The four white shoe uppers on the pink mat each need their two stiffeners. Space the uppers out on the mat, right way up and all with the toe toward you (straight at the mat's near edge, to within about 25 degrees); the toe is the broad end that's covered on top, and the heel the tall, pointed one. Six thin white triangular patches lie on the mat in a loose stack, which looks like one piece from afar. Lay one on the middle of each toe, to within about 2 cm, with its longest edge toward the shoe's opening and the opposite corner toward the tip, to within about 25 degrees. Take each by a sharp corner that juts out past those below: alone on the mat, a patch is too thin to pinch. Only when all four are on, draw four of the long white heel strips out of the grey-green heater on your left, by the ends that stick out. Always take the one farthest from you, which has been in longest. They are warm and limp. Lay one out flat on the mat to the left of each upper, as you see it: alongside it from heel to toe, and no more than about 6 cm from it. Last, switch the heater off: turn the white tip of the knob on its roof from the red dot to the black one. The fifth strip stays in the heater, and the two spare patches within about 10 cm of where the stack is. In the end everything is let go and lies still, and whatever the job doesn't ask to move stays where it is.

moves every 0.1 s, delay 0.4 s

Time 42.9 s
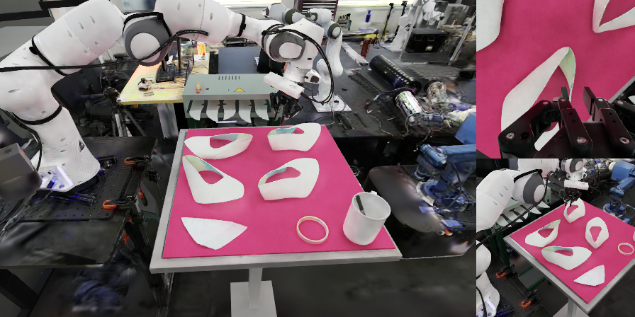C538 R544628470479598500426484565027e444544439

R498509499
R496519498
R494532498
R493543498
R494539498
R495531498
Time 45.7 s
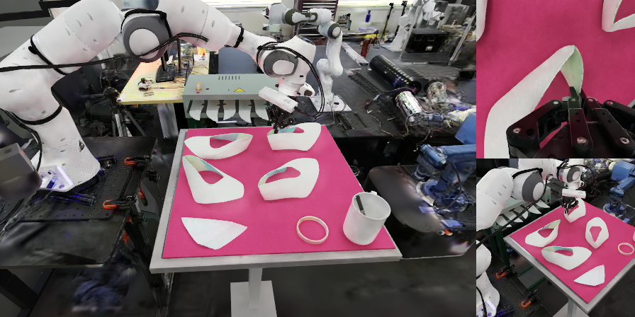C538 R542639470481598500425486565006e442540440

R495476500
R496493500
R496502500499501503494
R496503500499501503494
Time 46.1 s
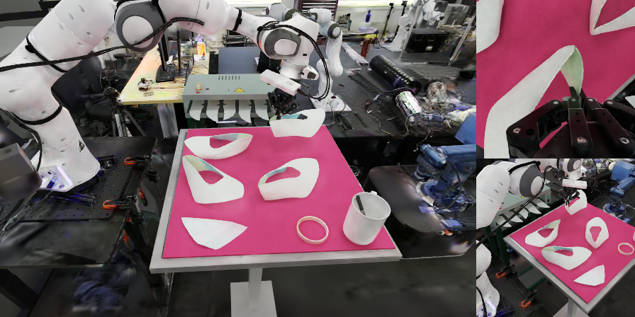C538 R542622470481598500425486565006e441534439

R497503501
R499503501
R501502502
R503501502
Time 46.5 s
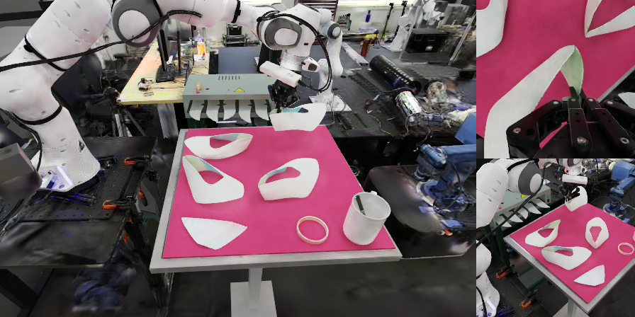C538 R541619469481598499426486566006e440532439

R503500502
R502500502
hold
hold
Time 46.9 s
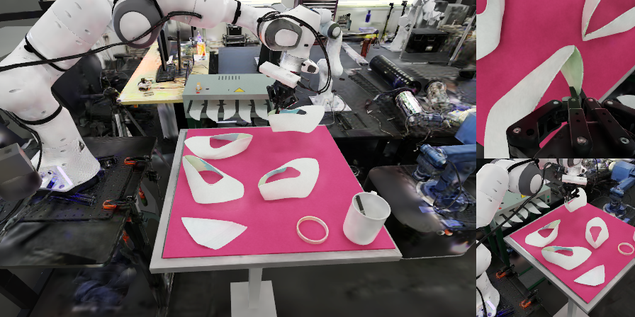C538 R540620469479598499426485566006e440533439

hold
hold
hold
R501499499499504499494
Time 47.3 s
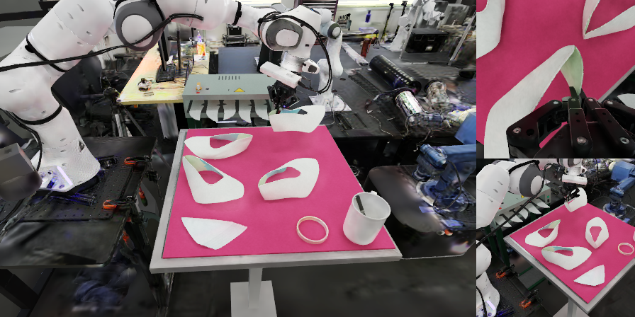C538 R541620470479598499426485566006e441534439

R503500498498509498494
R507500497497516497494
R510500496496522496494
R513500495496525495494
R516500495496526494494
R516501497496527493494
